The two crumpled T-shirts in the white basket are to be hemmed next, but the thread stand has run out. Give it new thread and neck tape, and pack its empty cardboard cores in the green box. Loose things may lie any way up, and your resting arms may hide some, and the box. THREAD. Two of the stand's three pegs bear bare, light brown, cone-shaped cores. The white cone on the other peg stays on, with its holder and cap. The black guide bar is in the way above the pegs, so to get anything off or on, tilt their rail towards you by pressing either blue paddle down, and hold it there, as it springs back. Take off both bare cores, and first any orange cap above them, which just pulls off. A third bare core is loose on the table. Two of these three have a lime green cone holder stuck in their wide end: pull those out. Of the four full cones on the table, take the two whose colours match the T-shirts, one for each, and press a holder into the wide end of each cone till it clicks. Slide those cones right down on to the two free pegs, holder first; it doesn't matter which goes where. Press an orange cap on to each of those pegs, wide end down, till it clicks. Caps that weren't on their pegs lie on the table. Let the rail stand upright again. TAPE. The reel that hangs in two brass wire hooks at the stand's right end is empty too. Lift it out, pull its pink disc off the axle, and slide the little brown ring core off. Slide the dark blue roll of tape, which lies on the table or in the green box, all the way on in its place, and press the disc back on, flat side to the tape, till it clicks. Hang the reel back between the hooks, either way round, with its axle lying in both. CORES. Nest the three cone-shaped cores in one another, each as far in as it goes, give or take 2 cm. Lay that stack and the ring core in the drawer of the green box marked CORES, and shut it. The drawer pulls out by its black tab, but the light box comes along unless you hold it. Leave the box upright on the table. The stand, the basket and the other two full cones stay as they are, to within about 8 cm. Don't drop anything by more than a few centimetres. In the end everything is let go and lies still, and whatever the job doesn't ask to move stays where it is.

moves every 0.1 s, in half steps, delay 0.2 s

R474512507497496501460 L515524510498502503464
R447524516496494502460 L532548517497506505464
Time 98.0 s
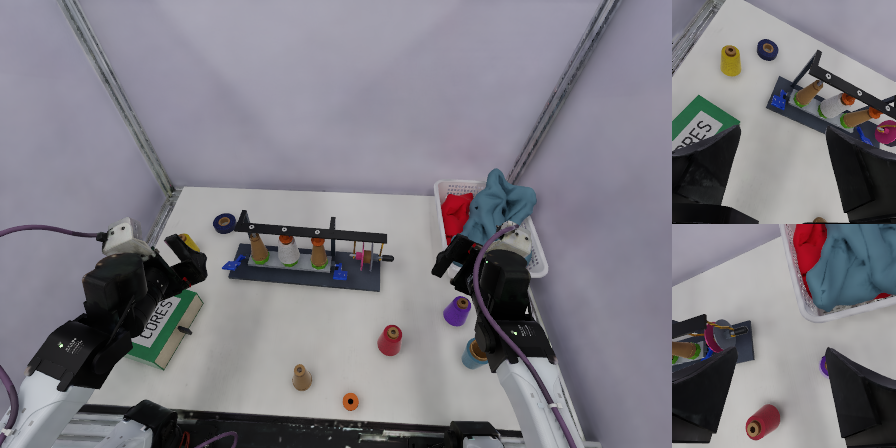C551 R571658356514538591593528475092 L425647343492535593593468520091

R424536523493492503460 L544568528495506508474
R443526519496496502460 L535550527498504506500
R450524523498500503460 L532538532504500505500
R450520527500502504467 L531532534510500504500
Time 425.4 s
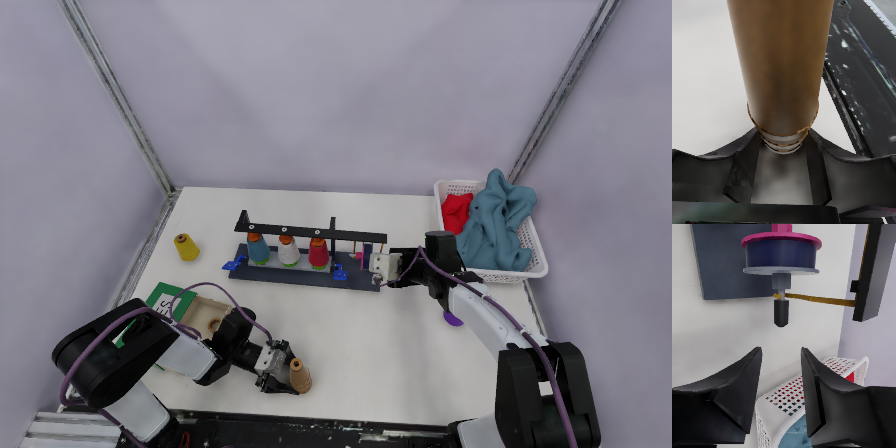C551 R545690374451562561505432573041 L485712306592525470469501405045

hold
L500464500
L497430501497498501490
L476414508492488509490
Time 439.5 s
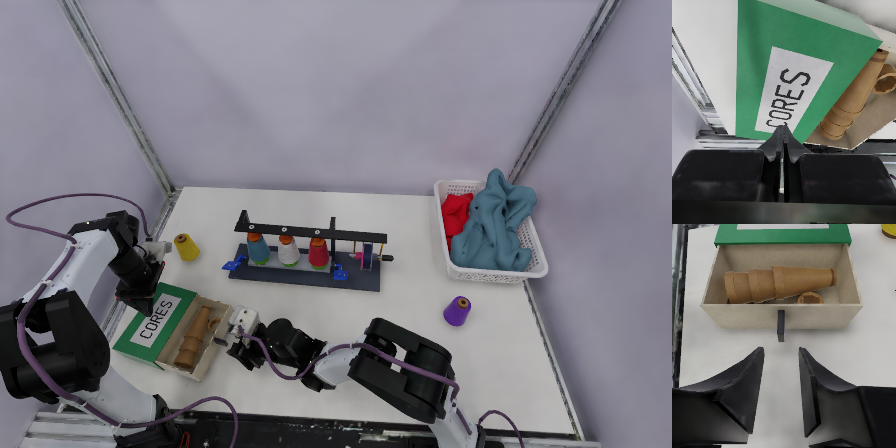C551 R440704322407524527528501596037 L393689337502600501600498497000

R503504502
R503504502
R502504501
R503504502
R503504502
R503504502
R502504501
R502504501
R502504501
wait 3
R485506505 L500518500
R470508510 L502532501
R461508513 L502542501
R460506510 L504546493
R468502506 L506542490494500498500
R473502502 L506538490494500498500
R477504500 L507536488492500497500
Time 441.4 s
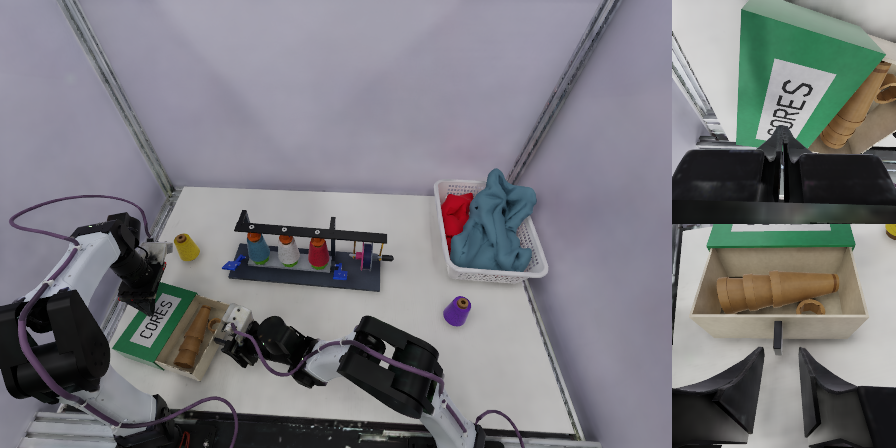C551 R434705325406523527528501596036 L392693339501600504600499497000

R478504498 L507536485490500496500
R483502497 L508538484489500495500
R487500494 L509540482489500495500
R491498492 L510538480489500495500
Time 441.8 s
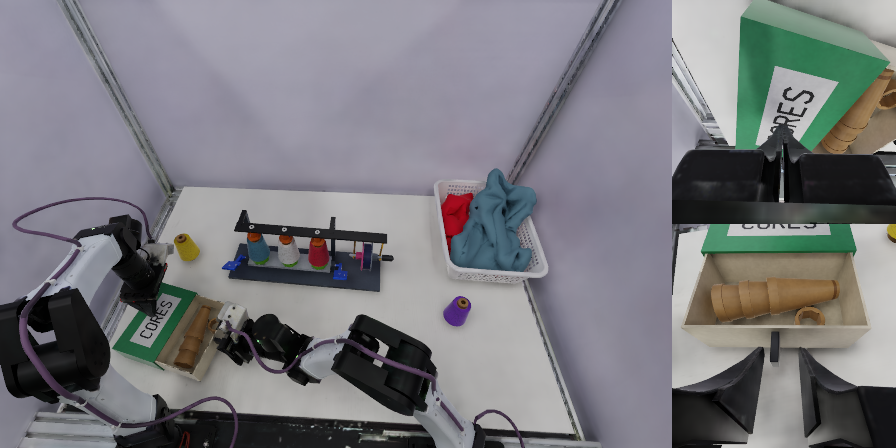C551 R432706326407524527528501596036 L392694339501600504600499497000

R491496492 L510532480489500495500
R491496492 L509526482490500496500
R491496492 L508524484490500496500
R493496493 L508522484490500496500
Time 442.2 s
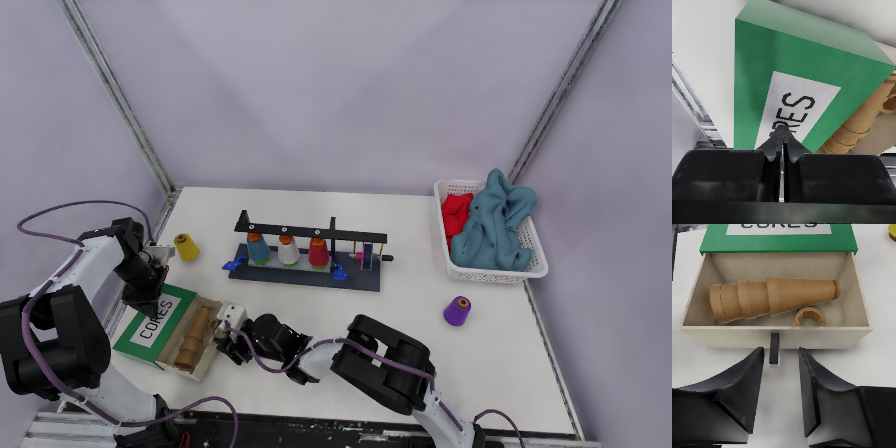C551 R432706325407524526527501596036 L392696339501600503600499497000

R497498498 L509522482490500496500
L508520484492500497500
L506512490
L506512490
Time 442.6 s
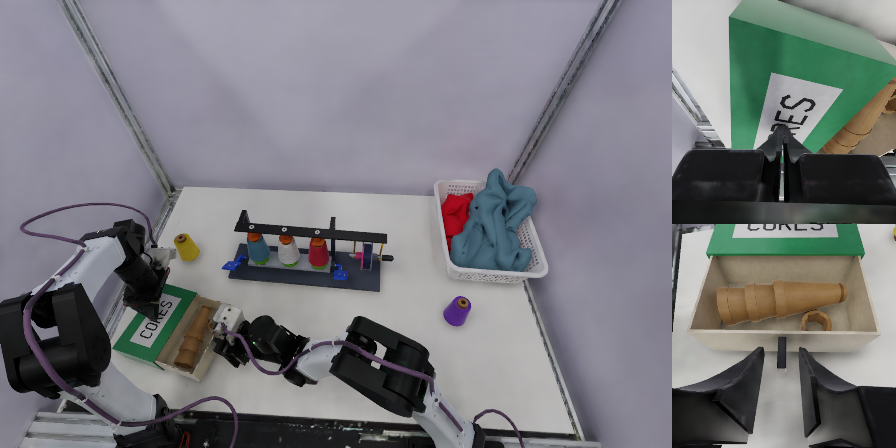C551 R431706324407524526527501596036 L393698338502600501600498497000

L506512490
L506512490
R500498500500500500463 L506512490
R500498500500500500463 L506512490
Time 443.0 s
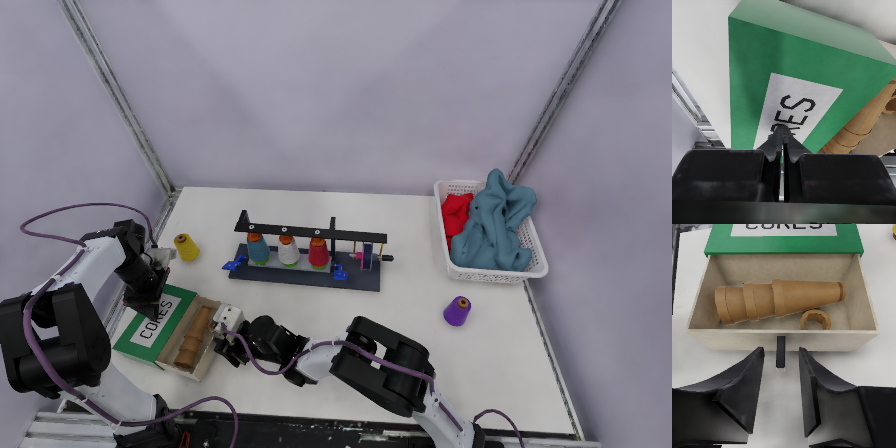C551 R431706324407524526527501596036 L393698338502600501600498497000

R501498503499500502477 L506512490
R500498500497500501493 L506512490
R500498500499500502493 L506512490
R500498500499500502493 L506512490
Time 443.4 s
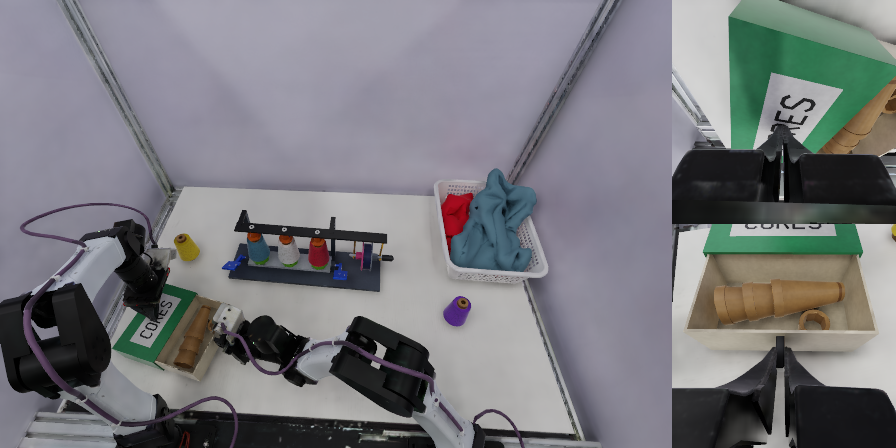C551 R431706324407524527528500596008 L393698338502600501600498497000

L506512490
L506512490
R474498507 L506512490
R448496515 L506512490
R425494521 L506512490
R420494523 L506512490
R445496515 L506512490
R451494514 L506512490
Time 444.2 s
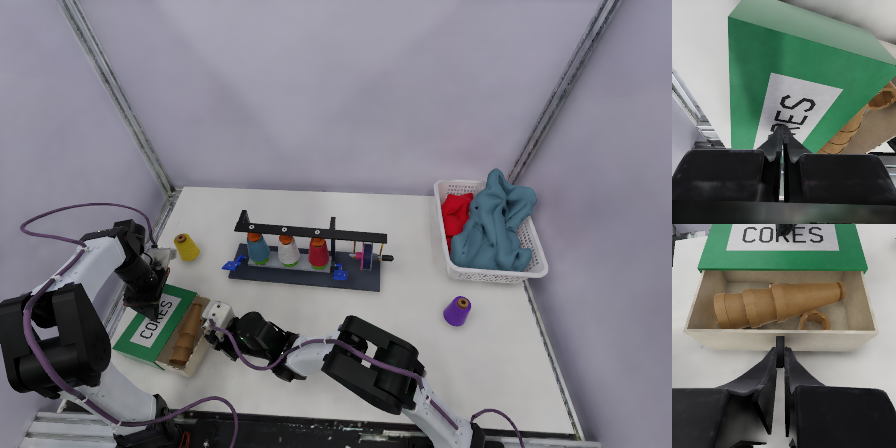C551 R422706327407524526527500596008 L393698338502600501600498497000

R457494513 L506512490
R454494513 L506512490
R463494510 L506512490
R471492508 L506512490
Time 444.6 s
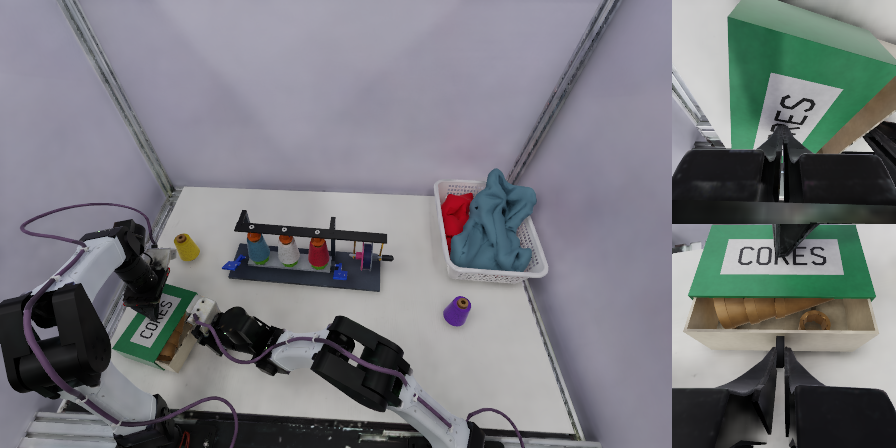C551 R414706329407525526527500596008 L393698338502600501600498497000

R474490507 L506512490
R476490508 L506512490
R477490507500502504493 L506512490
R483488504 L506512490
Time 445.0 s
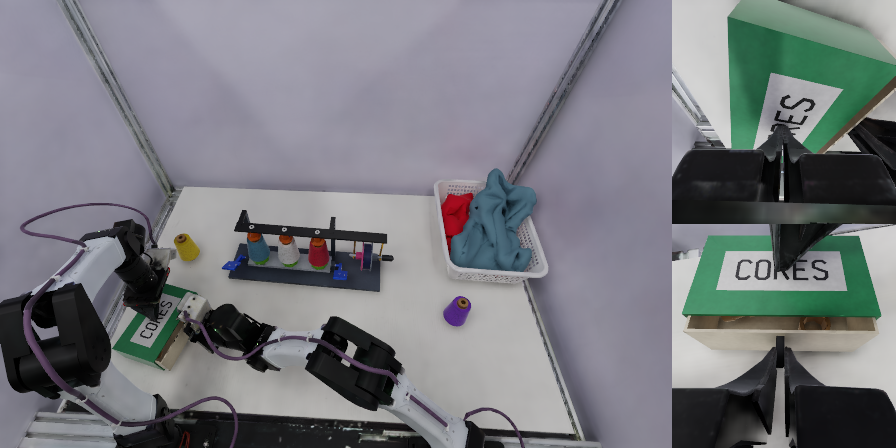C551 R410706330407525526527500596008 L393698338502600501600498497000

R482484505 L506512490
R478480505501502506493 L506512490
R481480504501502506493 L506512490
R486480503500502507493 L506512490
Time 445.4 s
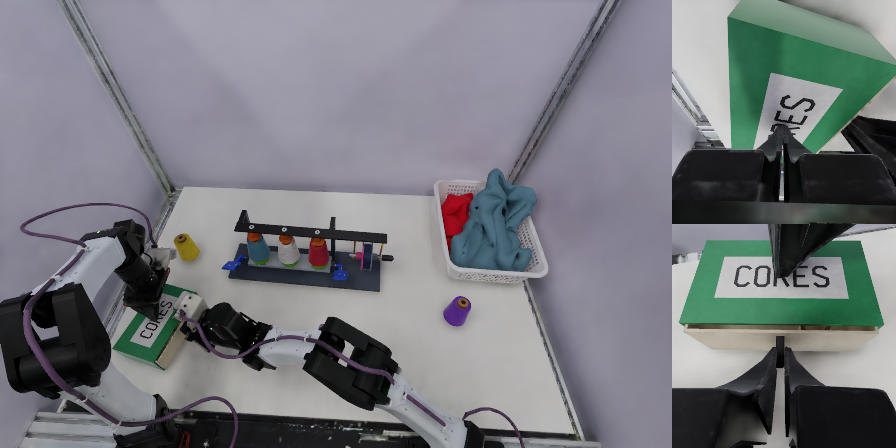C551 R408706331407525526527500596008 L393698338502600501600498497000

R492480502500502507493 L506512490
R492480502501502506493 L506512490
R492480502501502506493 L506512490
R492480502500502507493 L506512490
R492480502501502506493 L506512490
R492480502501502506493 L506512490
R492482502501502506493 L506512490
R494482501501502506493 L506512490
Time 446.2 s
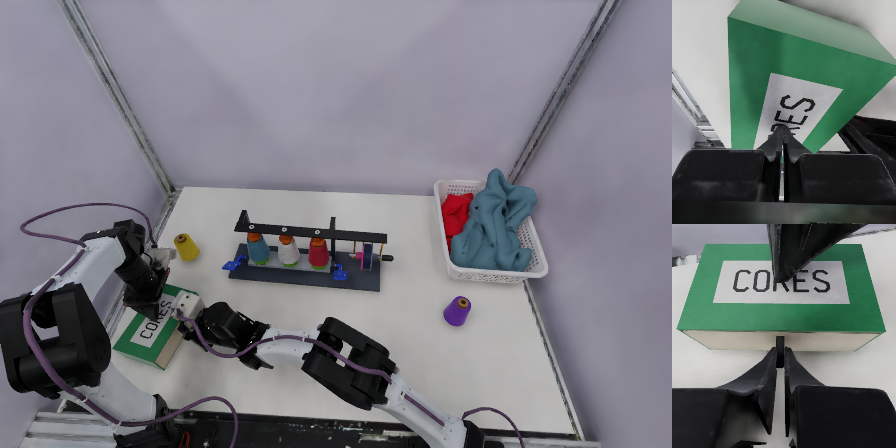C551 R407706331407525526527500596008 L393698338502600501600498497000

R494482501501502506493 L506512490
R494482501501502506493 L506512490
R494482501 L506512490
R496482502 L506512490
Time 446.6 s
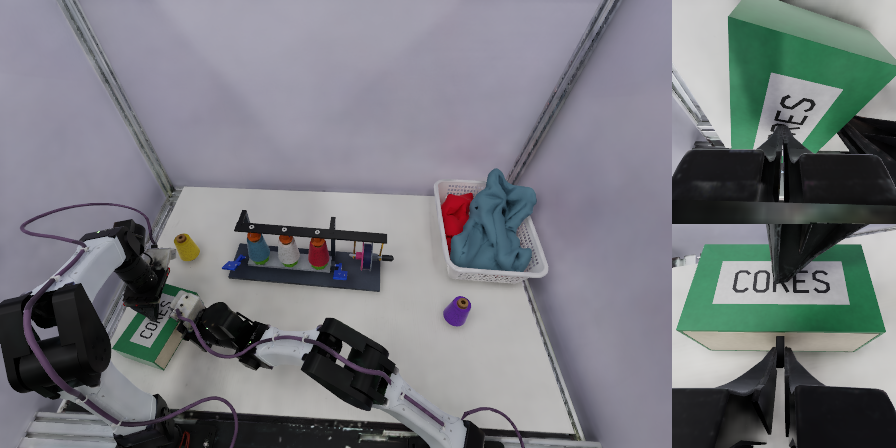C551 R407706331407525527527500596008 L393698338502600501600498497000

R496482502 L508512491
R496484502 L508512491
R496484502 L508512491
R496484502 L508512491
R496484502 L508512491
R496484502 L508512491
R496486502 L506512490
R496486502 L508512491
R499492502 L508512491
R499496502499500502493 L508512491
R500498500499500502527 L508512491
R499496502499500502527 L508512491
R500498500503500499523 L508512491
